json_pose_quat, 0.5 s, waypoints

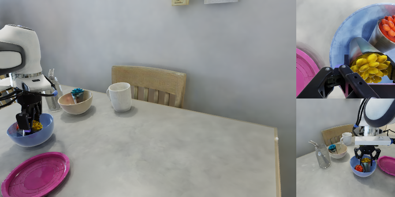R 547 185 60, -17 13 -98, 79 61 -6, 56. Camera 283 -465 431, 76 46 -45, 49 -87 -8
{"arm": {"position": [0.547, 0.185, 0.060], "rotation": [0.107, -0.443, -0.890, -0.020], "gripper": 0.056}}

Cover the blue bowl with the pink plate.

{"arm": {"rotation": [0.112, -0.443, -0.889, -0.017], "gripper": 0.067}}
